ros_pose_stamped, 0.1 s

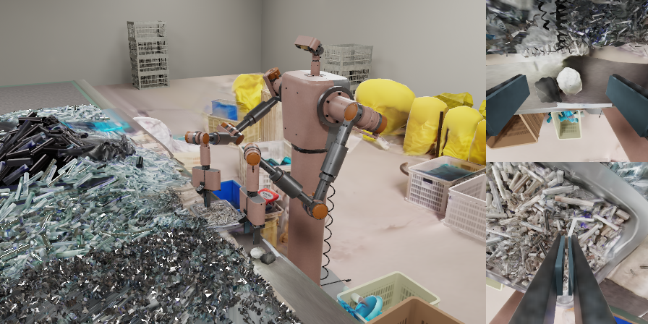R 503 8 23, 2 12 -99, 51 -85 -10, 3. L 455 416 75, 1 0 -100, 4 -100 0, 78. Camera 952 1672 844, -33 -88 -34, -94 35 0
right_pose: {position: {x: 0.5028, y: 0.0082, z: 0.0228}, orientation: {x: -0.962, y: -0.265, z: -0.025, w: 0.058}}
right_gripper: {position: 0.0029}
left_pose: {position: {x: 0.4550, y: 0.4159, z: 0.0750}, orientation: {x: 1.000, y: 0.018, z: 0.005, w: 0.001}}
left_gripper: {position: 0.0780}

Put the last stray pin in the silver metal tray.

right_gripper: {position: 0.0000}
left_pose: {position: {x: 0.4549, y: 0.4157, z: 0.0750}, orientation: {x: 1.000, y: 0.018, z: 0.005, w: 0.001}}
